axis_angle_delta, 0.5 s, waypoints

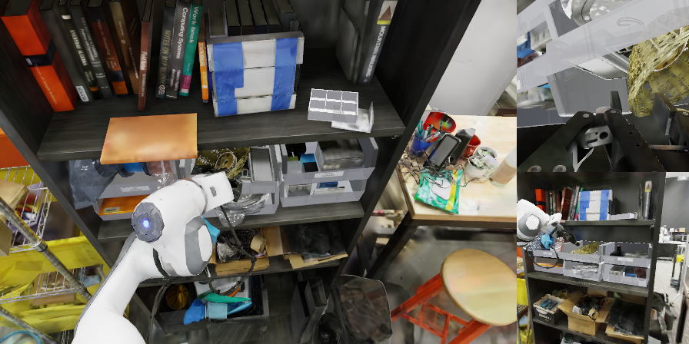R 519 146 367, 79 -24 -56, 39 91 16, 37. Camera -16 3 1053, 63 8 -77, 13 -99 1

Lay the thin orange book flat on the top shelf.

position: 0.8 0.1 1.1; rotation: 0.23 -0.93 -0.29 1.5; gripper: 3.7
